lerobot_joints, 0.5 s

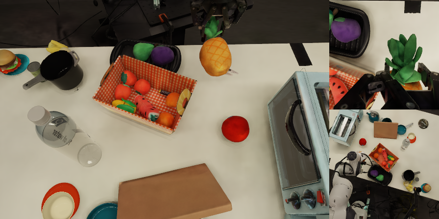R joints -9 -7 0 -151 1 145 11, 423 -71 191, 1 0 -100, 36 93 0, 51. Camera 806 -366 631, -42 16 -89, 38 92 -2
{"j1.pos": -9.5, "j2.pos": -6.8, "j3.pos": 0.0, "j4.pos": -150.6, "j5.pos": 1.3, "j6.pos": 145.3, "j7.pos": 11.3, "grip.pos": 59}

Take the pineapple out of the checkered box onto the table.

{"j1.pos": -8.4, "j2.pos": 4.7, "j3.pos": 1.1, "j4.pos": -150.1, "j5.pos": 1.4, "j6.pos": 156.1, "j7.pos": 10.3, "grip.pos": 13}
